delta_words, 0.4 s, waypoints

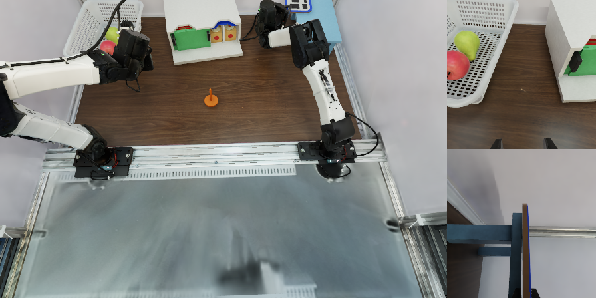R 285 646 942, 70 1 71, -1 -100 2, 5. L -296 575 600, -15 51 85, 99 2 16, 30. Camera 746, 0 92 39, 100 0 0

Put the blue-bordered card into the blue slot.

R up 44 tipaway 0 close 5 L right 0 open 1
